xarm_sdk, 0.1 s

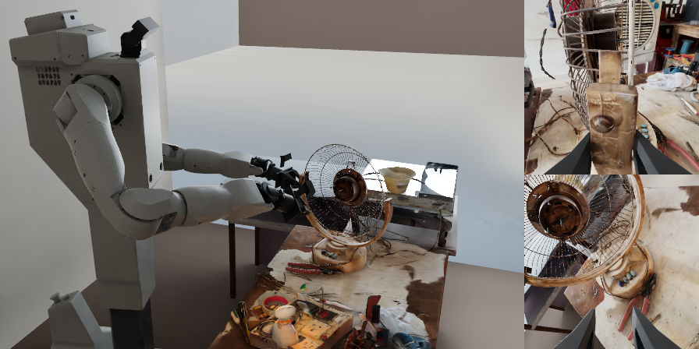R 642 -40 319, 59 67 -46, 38 -73 -57, 29. L 618 333 261, 83 -54 -13, -54 -84 -1, 31. Base. Head 5 46. Camera 672 -1630 1019, -10 93 -34, 99 11 0
right.set_servo_cartesian([642.0, -39.6, 319.4, -128.9, -42.8, -12.6])
right.set_gripper_position(276)
left.set_servo_cartesian([618.2, 332.7, 261.3, -173.5, -82.6, -39.3])
left.set_gripper_position(297)
base.move(0.0, 0.0, 0.0)
head.move(4.9, 46.3)

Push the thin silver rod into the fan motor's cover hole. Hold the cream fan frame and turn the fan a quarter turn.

right.set_servo_cartesian([641.3, -59.6, 316.8, -128.8, -43.6, -13.6])
right.set_gripper_position(283)
left.set_servo_cartesian([606.1, 313.3, 261.2, -170.5, -82.8, -34.8])
left.set_gripper_position(0)
